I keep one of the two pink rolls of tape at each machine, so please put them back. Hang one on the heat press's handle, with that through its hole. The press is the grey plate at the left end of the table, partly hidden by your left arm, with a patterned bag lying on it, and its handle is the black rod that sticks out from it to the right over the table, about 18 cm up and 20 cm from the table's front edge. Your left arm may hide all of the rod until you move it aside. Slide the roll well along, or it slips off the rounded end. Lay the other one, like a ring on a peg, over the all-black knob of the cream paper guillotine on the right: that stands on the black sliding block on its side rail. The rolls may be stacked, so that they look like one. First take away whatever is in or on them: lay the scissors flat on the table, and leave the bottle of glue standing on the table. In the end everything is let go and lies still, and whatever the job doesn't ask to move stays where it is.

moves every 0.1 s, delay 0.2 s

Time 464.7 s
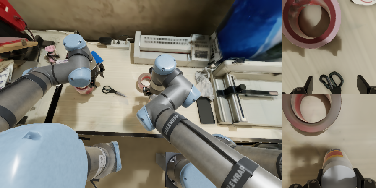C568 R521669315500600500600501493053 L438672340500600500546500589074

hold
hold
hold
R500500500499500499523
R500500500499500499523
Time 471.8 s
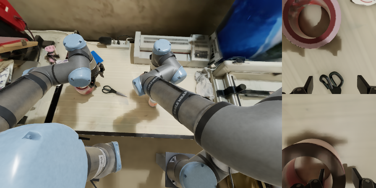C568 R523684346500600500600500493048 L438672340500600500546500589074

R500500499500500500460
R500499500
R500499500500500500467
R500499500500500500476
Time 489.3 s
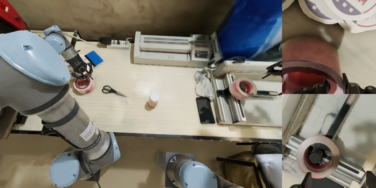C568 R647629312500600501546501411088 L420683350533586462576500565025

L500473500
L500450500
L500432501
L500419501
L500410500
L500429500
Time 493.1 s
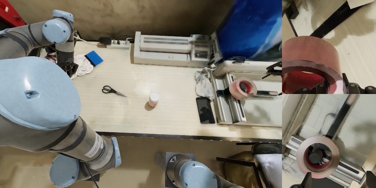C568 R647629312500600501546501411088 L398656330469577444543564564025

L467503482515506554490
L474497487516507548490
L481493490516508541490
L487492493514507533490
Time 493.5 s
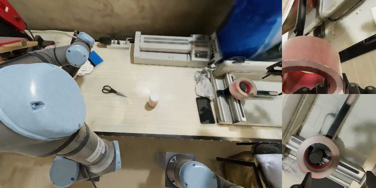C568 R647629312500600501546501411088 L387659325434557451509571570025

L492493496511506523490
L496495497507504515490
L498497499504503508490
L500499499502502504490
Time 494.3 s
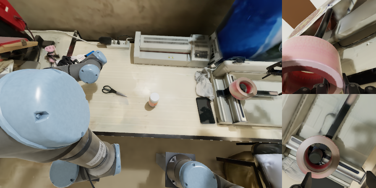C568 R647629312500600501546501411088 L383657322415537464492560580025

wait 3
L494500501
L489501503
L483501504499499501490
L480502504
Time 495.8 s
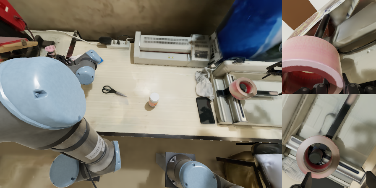C568 R647629312500600501546501411088 L374657325414536464491560580025

L477501503500498500490
L477501502
L482501502
L483501502
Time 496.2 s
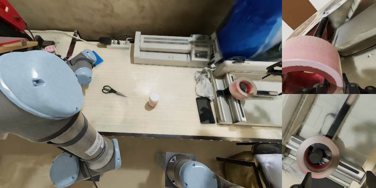C568 R647629312500600501546501411088 L369658326414536463491560580025

L484501502
L485501502
L485501502
L486501502500499500490
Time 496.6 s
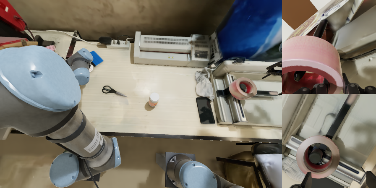C568 R647629312500600501546501411088 L364658326415536462490560579025

L487500502
L488500502
L490500501
L491501501
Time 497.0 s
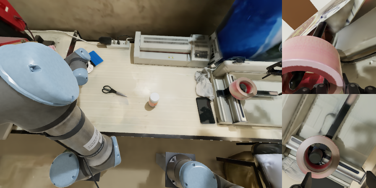C568 R647629312500600501546501411088 L361658327415536462490560579025

L492501501
L492501501
L492501502
L492501502
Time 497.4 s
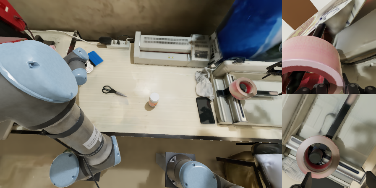C568 R647629312500600501546501411088 L359658327415536461489560579025

L493501501
L494501501
L495501501
L495501501
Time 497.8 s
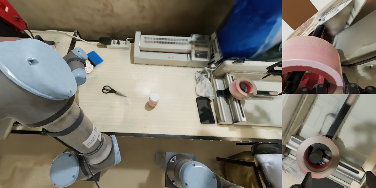C568 R647629312500600501546501411088 L357658327415536461489560579025

L495501501
L495501501
L495501501
L495501501
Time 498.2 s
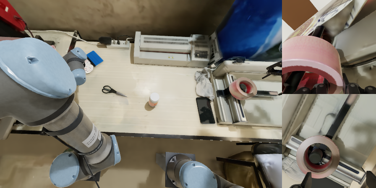C568 R647629312500600501546501411088 L356658327415536461489560579025

L495501501
L495501501
L495501501
L495501501
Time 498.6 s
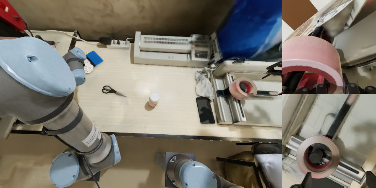C568 R647629312500600501546501411088 L355658328415536461489560579025

L496501501
L497501500
L497500500
L498500500
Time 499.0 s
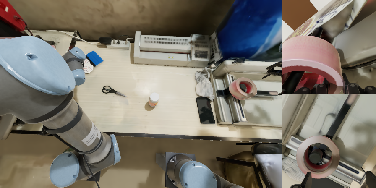C568 R647629312500600501546501411088 L354658328415536461489560579025

hold
hold
hold
hold
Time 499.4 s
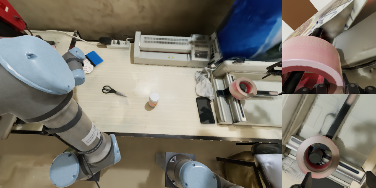C568 R647629312500600501546501411088 L354658328415536461489560579025

hold
L500501500500499500516
L500501501500499500516
L500502501500499500516
L500502502500500500516
L505502502500500500513
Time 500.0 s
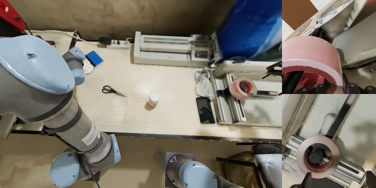C568 R647629312500600501546501411088 L354659328415536461489560579026

L511502503
L516502503
L519501503
L521500503
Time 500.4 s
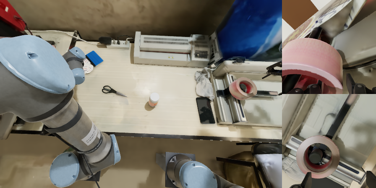C568 R647629312500600501546501411088 L354659328415536461488560579041

L521500503
L527491506500500500540
L533483509500500500540
L536475512500500500540
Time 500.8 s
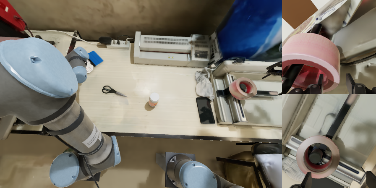C568 R647629312500600501546501411088 L359659329415536460488560579041

L538469513500500500540
L534470512500500500534
L529473510500500500519
L520480507501500500506
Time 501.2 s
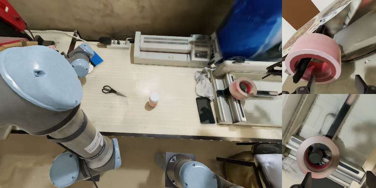C568 R647629312500600501546501411088 L367654332415535460488560579075

L513487505501500500507
L508493503
L504496501
L503498501
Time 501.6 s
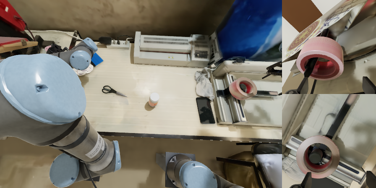C568 R647629312500600501546501411088 L372649334415535460488560579087

hold
hold
hold
hold
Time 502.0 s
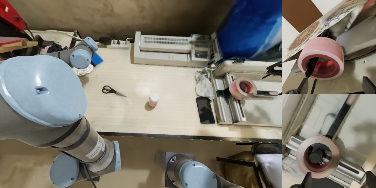C568 R647629312500600501546501411088 L373648334415536460488560579087

hold
hold
hold
hold
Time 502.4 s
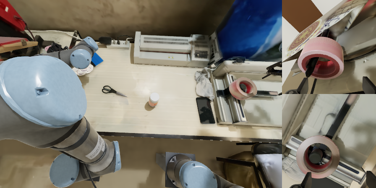C568 R647629312500600501546501411088 L373648334415536461488560579087

hold
hold
hold
hold
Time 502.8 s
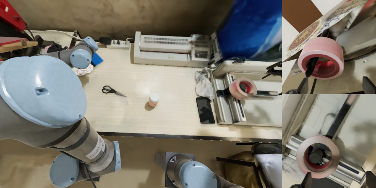C568 R647629312500600501546501411088 L373648334415536461488560579087

hold
hold
hold
hold
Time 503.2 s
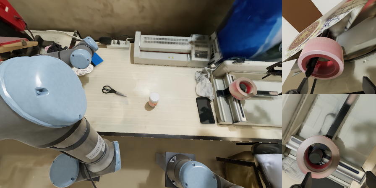C568 R647629312500600501546501411088 L373648334415536461488560579087

done
